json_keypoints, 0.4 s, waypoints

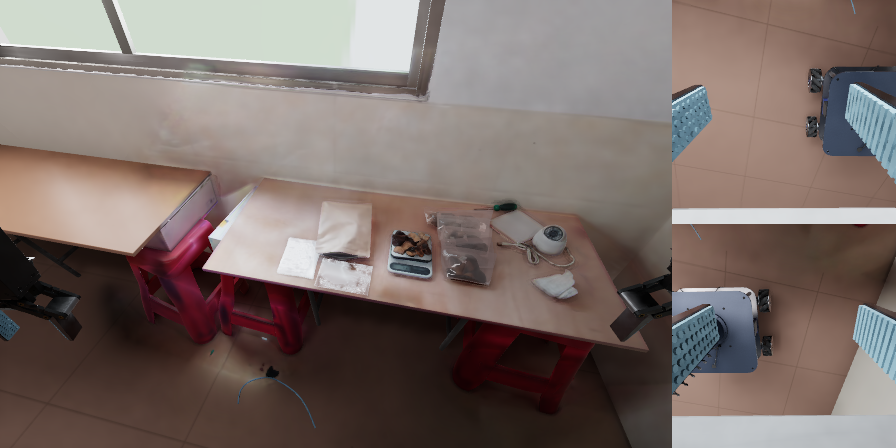R 329 -424 368, 0 3 -100, -2 -100 -3, 84. L 363 445 315, -3 1 -100, 1 -100 -1, 84. Base. Camera 107 4 764, 75 -1 -66, -1 -100 0
{"right": {"points": [329.1, -427.3, 488.0, 329.3, -371.9, 369.4, 327.7, -476.2, 366.6]}, "left": {"points": [366.8, 443.5, 434.8, 363.9, 392.8, 314.2, 363.0, 497.2, 315.5]}, "base": [0.0, 0.0, 0.000]}

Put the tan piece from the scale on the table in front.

{"right": {"points": [329.1, -427.3, 487.9, 329.0, -372.0, 369.3, 327.6, -476.3, 366.5]}, "left": {"points": [366.8, 443.4, 434.8, 363.8, 392.7, 314.2, 363.1, 497.1, 315.6]}, "base": [19.5, 1.2, 0.037]}
